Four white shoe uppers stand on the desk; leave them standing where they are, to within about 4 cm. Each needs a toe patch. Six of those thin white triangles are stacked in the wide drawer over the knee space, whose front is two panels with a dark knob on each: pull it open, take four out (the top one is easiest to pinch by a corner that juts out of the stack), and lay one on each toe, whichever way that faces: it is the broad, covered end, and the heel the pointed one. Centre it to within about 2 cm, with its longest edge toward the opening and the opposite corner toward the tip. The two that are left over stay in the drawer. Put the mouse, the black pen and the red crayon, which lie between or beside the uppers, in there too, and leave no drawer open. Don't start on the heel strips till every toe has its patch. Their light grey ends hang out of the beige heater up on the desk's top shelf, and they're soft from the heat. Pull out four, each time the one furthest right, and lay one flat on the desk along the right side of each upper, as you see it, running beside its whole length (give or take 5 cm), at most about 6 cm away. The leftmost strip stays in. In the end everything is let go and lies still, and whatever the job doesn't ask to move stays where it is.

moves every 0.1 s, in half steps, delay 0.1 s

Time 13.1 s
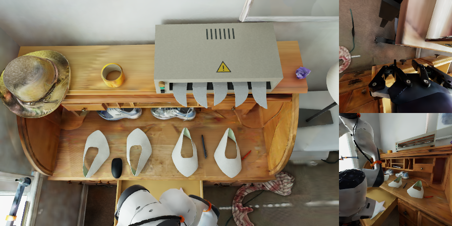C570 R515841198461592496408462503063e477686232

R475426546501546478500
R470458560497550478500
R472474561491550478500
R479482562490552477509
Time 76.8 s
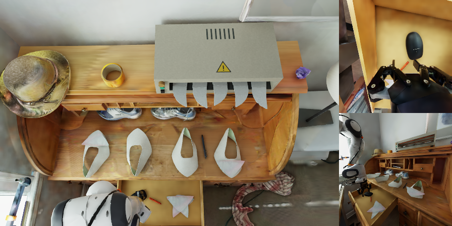C570 R457849239512599500490501600067e442683236

R577528498504542508500
R577526510504538508500e619522505
R579522522506534509500
R579518532504530511500
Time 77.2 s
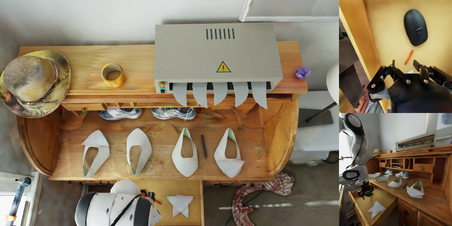C570 R470850237509600498513500599067e458684236

R581516536502526511500
R580510540502522511500
R574504541503520510500
R553502532503512510500
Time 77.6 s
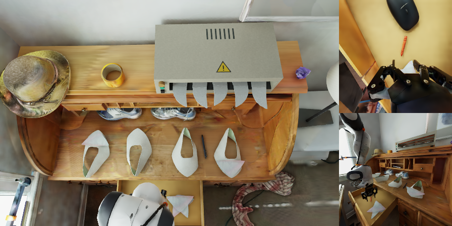C570 R482851241505600499529500596067e472684233

R540512527501508508500
R530522523502506507500
R527530520501504506500
R520530517
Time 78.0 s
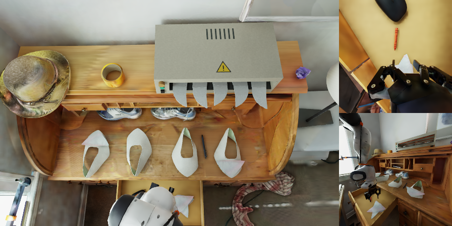C570 R490851244502600500537500593067e479683229

R512538511
R504542508
R500546507
R498548506
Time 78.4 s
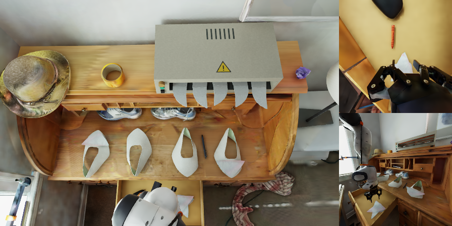C570 R492852245501600500538500592067e481684229

R500546507
R501546508
R501540508
R503534510
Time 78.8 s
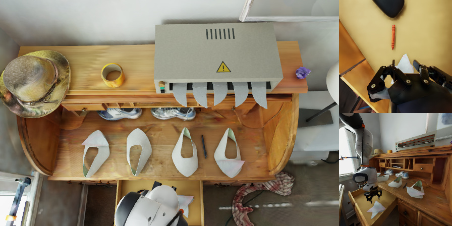C570 R491856245500600498538501592067e482687231

R504528508
R504524508
R502524507
R502522507
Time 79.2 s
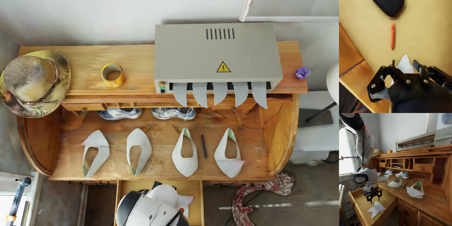C570 R491857245500600498538502592067e483688231

R504522505
R502518504
R500510503
hold
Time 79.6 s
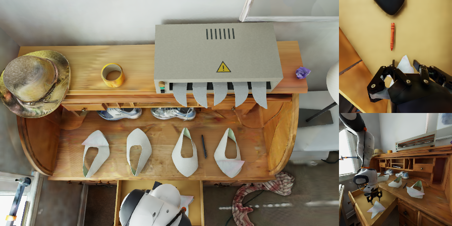C570 R492859245500600499537501593067e484691232

hold
R500494500
R500494500
R501494498
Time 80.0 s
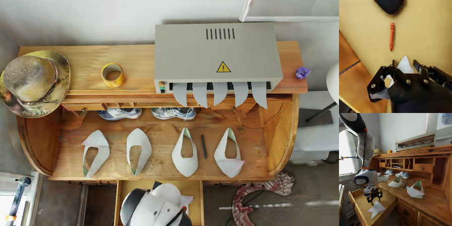C570 R492860246500600500537500593067e485692233

R501494498
R501494498
R501494498
R501494498
R501494498
R501494498500502500460
R500496497500502500460
R498496496500502500460
R498498496499502502460
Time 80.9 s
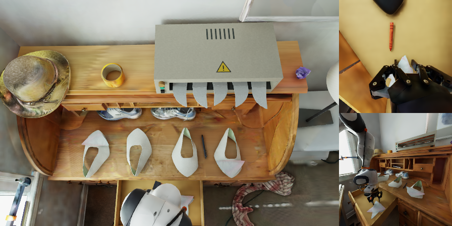C570 R492860246500600500537500593050e485692233

R498498496499502502460
R498500499500500500461
R497500500500500500461
R497500500500500500461
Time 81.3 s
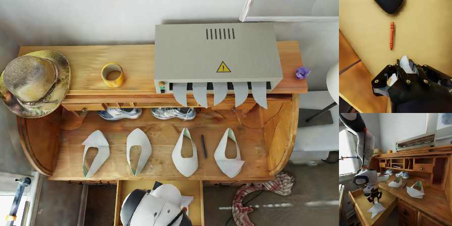C570 R492860246500600500537500593040e485691232

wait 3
R499482502
R499466502
R500426493498500503490
R503392482496500505490
R506360472492498507490
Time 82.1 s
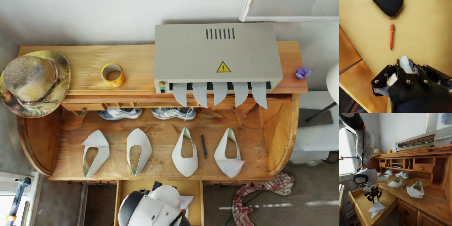C570 R492855246500600500537500593040e483686229

R509340464491498508490
R508330479487496508490
R508326496485498506490
R510338533483498502490
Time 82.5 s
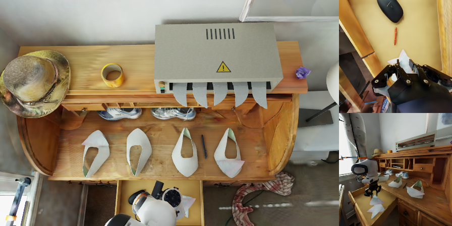C570 R493836243496600495537507593040e475668214

R506352565483500500490
R509388582487502498490
R517420588491504496490
R528454586497502498490
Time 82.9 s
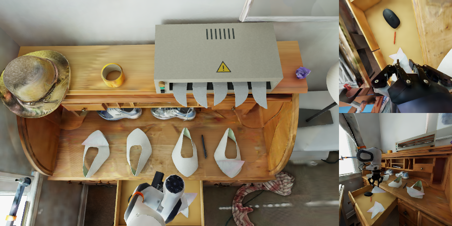C570 R494814251495599488535513593040e463657198

R538476586500502497490
R544494588506502499490
R546506595510500500490
R548518596513498502490
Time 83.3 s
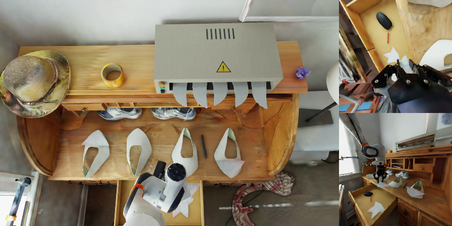C570 R498807262497599490536510593040e463656198

R550526600516498502490
R543532605519496502490
R533536605519496502490
R522534584514496501490
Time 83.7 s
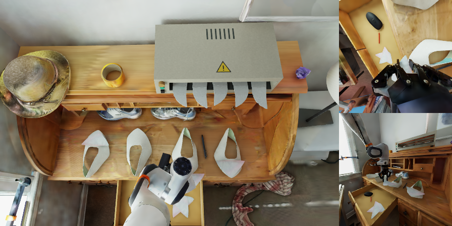C570 R504807273496600498535503594040e465659203

R502532574511496498490
R491530566508498496490
R483528560507498498490
R481526556507500498490
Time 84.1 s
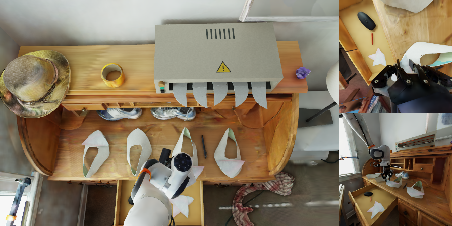C570 R504809281497600503532498595040e467661207

R488524546
R492526541
R495530536
R495532536502504497490
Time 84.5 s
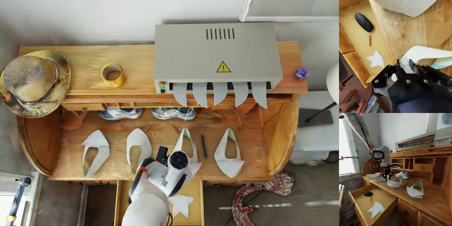C570 R501811284498600504531496595040e466662209

R494536535e498526543
R494536535
R496534532
R501530528
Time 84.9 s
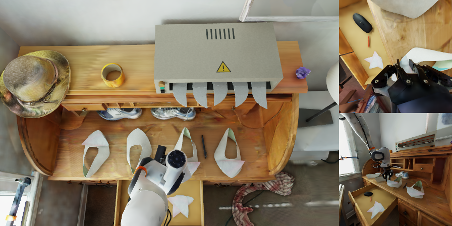C570 R499813286498600505530496595040e466663211

R505524526504504498490
R508520523504506498490
R508518523
R506518522
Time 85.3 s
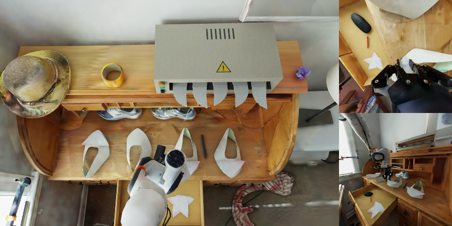C570 R499814287499600505530495595040e466664213

R504518521
R504518518
R502514514
R503508510
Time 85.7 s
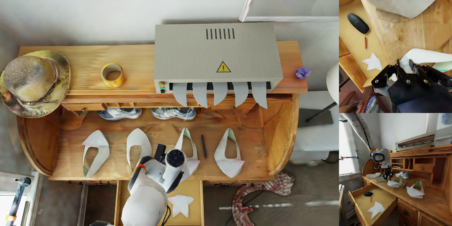C570 R499815289499600506532494595040e466665214

R502502504
hold
R500496497
R498496496
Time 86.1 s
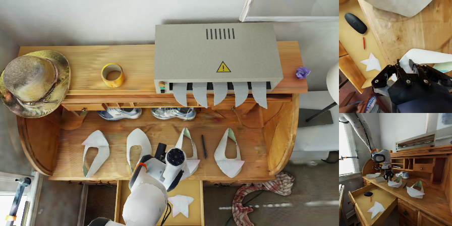C570 R500817290500600506533494594040e467666216

R498496496
R498496496
R498496496
R498496496
R498496496
R498496496
R498496496500498500516
R498494496500498500516
R498490496500498500516
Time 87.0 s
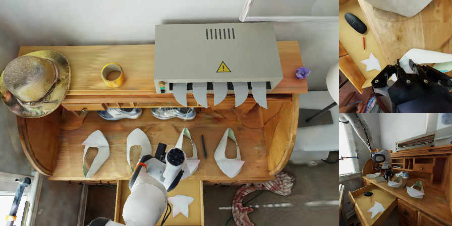C570 R500817290500600506533494594042e467666216

R498486496500498500511
R503458500497492500490
R509434502497484500490
R521436508496468499490
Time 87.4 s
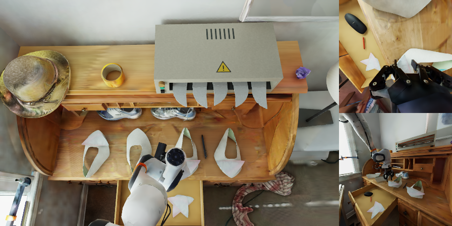C570 R500814290500600507532493594050e466665215

R535446514497456498500
R545466516495448496486
R551484518495444496485
R552494521492442497487
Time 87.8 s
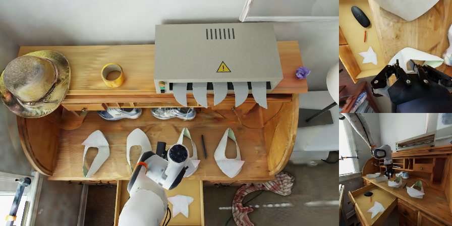C570 R503805293500600508514492599038e465662210

R552500527492440497500
R552506531492440497500
R552512534494440498500
R554516535493440500500
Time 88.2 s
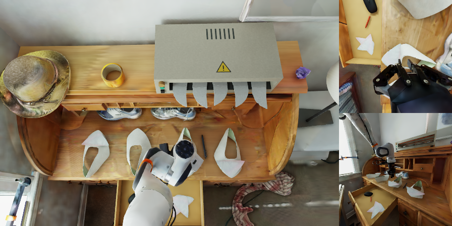C570 R509803296500600507487493599030e468663211

R554518535493440500500
R556518535493440500500
R556518535494440498500
R556518535494440498500
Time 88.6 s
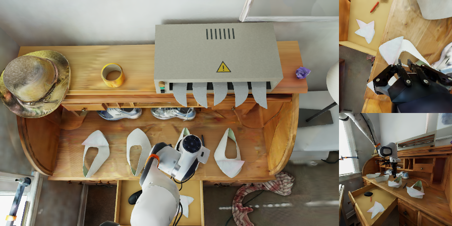C570 R516802300500600506460495591030e471666213

R555518536494440498500
R555520536493440500500
R555520536493440500500
R556522535494440498500
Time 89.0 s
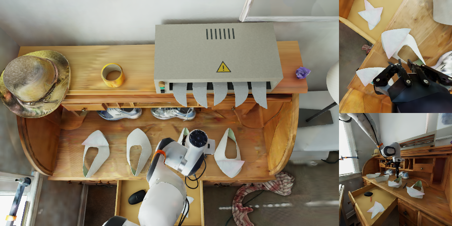C570 R522802304500600505436496577030e475669216

R556524535494440498500
R555526534494440498500
R553528532493440500500
R552534531494442501500
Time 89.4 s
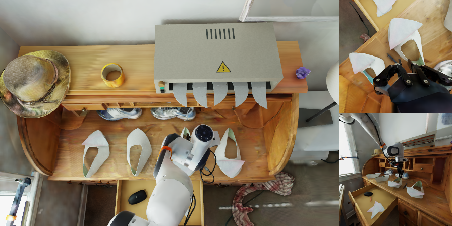C570 R528803308500600504417498556030e480673218

R553538530494442501500
R550546527494442501500
R548550526494442501500
R545554526494442501500
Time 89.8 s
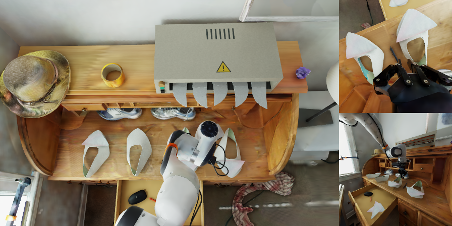C570 R533806311500600502405499531030e484678221

R545556526494440501500e542564531
R540564523496450499500e539566532
R536568519496460499500
R530568513496468499500
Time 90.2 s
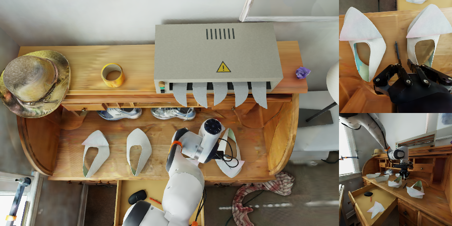C570 R537811314500600501400500505030e488684224

R527556510497478500500
R524548508497484500500
R522542507500490500500
R521540506500492500500
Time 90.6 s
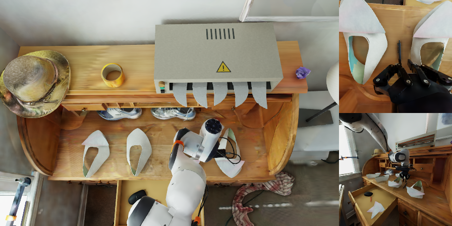C570 R538817315499600500400499496030e490688226

R519538504500494500500
R518540506
R520540507
R520540507
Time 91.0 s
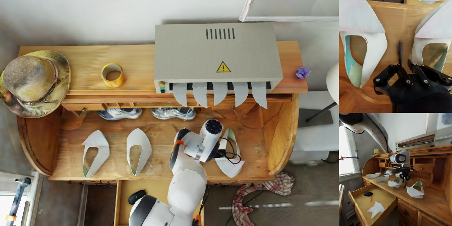C570 R538820315499600499400499496030e491690227

R520534507
R520528507501494498500
R520522507501494498500
R518520506
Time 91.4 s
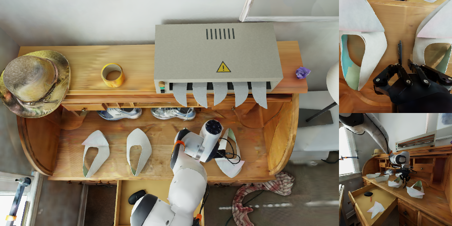C570 R538822315498600499400498495030e492692228

R518520506
R518520503
R515520504
R510516503
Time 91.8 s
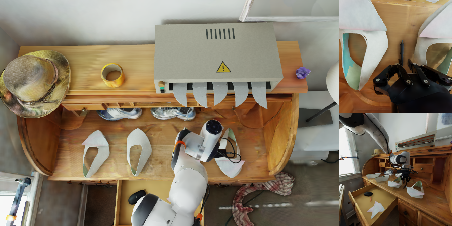C570 R540823315499600499400499494030e493693228

R505508504
R500500503
R498496503
R497494500
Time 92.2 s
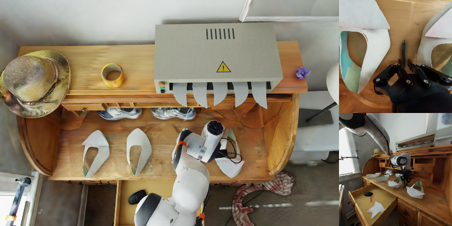C570 R541825316499600500400499493030e494695228

R498496499
R498498496
R499498494
R499498494
R499498494
R499498494
R499498494
R498504493
R496510489498498503500
R496512489
R495516486498496506500
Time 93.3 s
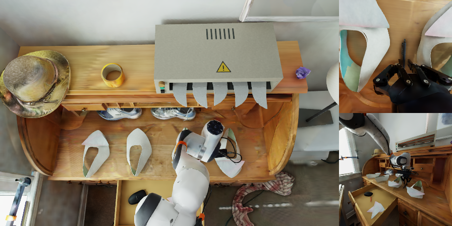C570 R541825316499600500400499492030e494695228

R494520488498496509500
R493522490498496509500
R490518493498496509500
R491512498500498507500
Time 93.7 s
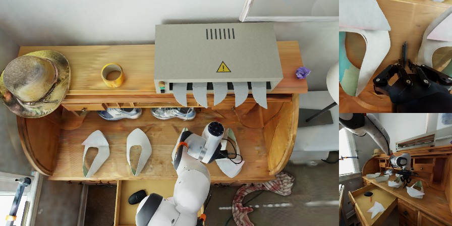C570 R541827314498600499400498490030e495695228

R492508501500500507500
R490504503501500506500
R492504504501500506470
R492504504501500506470
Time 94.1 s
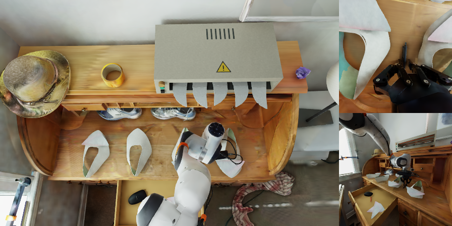C570 R541828313497600499401497490029e495696228

R493504502501500506472
R496504502501500506483
R498504503500502503491
R499504504500502503492
